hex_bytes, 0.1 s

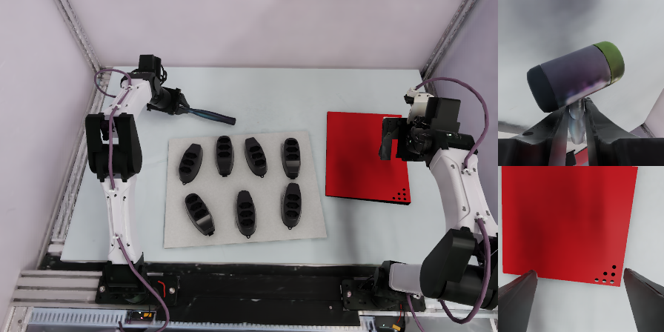R 383 777 480, 0 78 62, 100 1 -2, 87. L -211 902 718, 20 89 41, 26 -45 85, 15. Camera 945, 0 87 49, 100 0 0

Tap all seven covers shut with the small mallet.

8008008008008008000648057DC822800800800FFF
